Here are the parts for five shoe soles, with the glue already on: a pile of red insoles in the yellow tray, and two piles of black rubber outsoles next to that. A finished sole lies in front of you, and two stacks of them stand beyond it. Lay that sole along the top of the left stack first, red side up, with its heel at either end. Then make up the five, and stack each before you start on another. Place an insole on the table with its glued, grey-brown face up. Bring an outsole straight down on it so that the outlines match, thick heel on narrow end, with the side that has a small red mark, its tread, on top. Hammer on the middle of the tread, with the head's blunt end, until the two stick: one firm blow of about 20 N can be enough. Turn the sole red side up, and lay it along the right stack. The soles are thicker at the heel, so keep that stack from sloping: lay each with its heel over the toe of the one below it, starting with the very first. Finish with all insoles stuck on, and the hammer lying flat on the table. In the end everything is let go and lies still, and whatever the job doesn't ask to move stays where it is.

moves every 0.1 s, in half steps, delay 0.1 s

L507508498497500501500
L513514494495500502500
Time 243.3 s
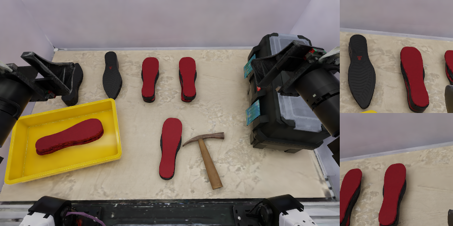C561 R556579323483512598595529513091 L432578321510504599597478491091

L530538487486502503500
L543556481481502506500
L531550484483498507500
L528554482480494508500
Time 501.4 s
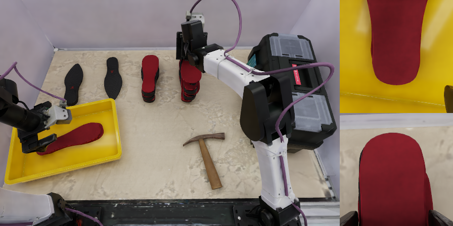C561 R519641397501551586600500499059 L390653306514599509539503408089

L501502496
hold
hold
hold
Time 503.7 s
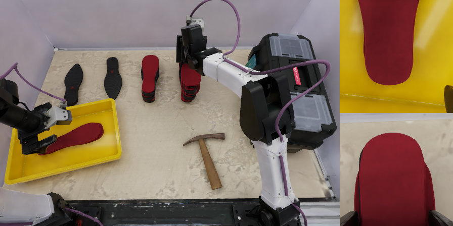C561 R519646397501552586600501498059 L390654306515599507539501408089

R501518503
R500508500
hold
R498496499
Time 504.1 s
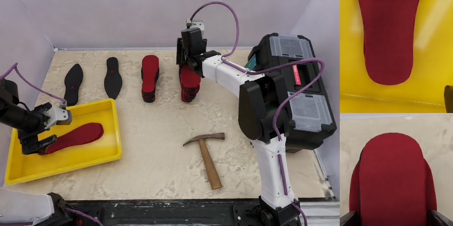C561 R519648398502552585600501497059 L390654306515599507539501408089

R496496499
R498496499
R498496499
R499498497
R498496499
R499496497
R498496499
hold
R499496497500498500532
R499496497500498500532
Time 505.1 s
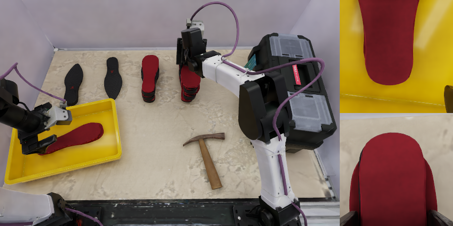C561 R519649398501552585600501498059 L390654306515599507539501408089

R499498497500500500530
hold
R503496499
hold
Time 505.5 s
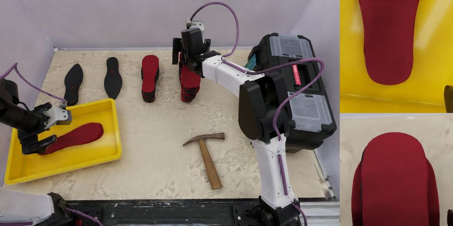C561 R519649398500552585600502498090 L390654306514599508539501408089

hold
R503492499 L499506497500502500490
R503488499 L495512496500504500490
R503474499 L491528495500504500492
R503462499 L488542491500506500500
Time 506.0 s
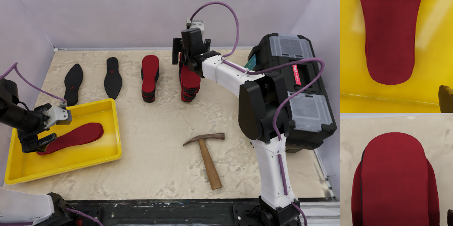C561 R519649397500552585600502498090 L390654306514599508540502408080

R503440499 L490560488499508497500
R501416503 L493570485497508497500
R501398498504500501500 L497564490498508499500
R502394488503498503500 L499556496500508500500
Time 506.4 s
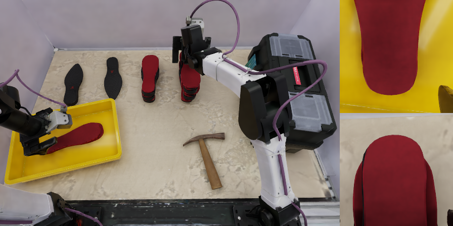C561 R519644398501553585600501498090 L388662305515599507539500408080

R506406460499492508500 L501542498502506501500
R505418438497488514500 L501532496
R505438417495482519500 L502524494
R505462404492480523500 L505518491
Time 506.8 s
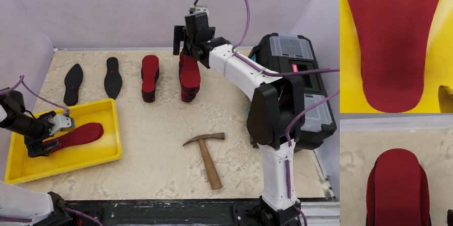C561 R520630389493553585600507504090 L387665306514599509538503408080

R503478410492478523500 L507516488
R497482414493478525500 L507514486497504497500
R494480417494476528500 L508514484495504496500
R493476414495476530500 L508514484495504496500
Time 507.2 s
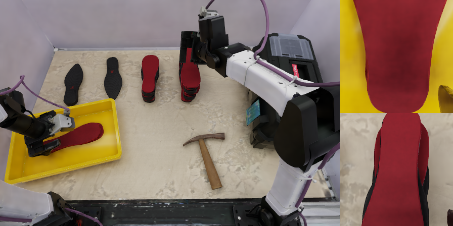C561 R522628375482556581598515511090 L387666306514599509538503408080

R489476441500482523500 L507512486497504497500
R489476441500482523500 L506508489
R487478436499480525500 L501504496
R492488416495476526500 L499498502
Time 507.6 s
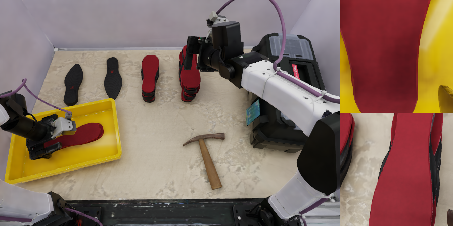C561 R522625365470555578595525519090 L388668304515599506536500407080

R495486437496482522500 L499498504
R493476438498480523500
R490478435498480525500 L501498503
R493490414493476525500
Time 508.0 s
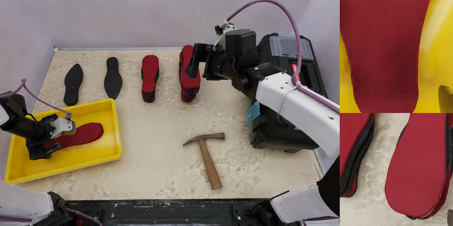C561 R523622352457552574590536526090 L388668304515599507536501407080

R492490433494480521500
R490484433494480521500
R488488432494478521500
R492498421490478522500
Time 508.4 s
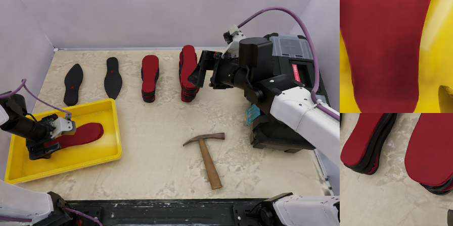C561 R523619343448549570584543532090 L388668304515599507536501407080

R495496432493480521500
R492494444493482519500
R492500450493484514500
R490504456491486512500
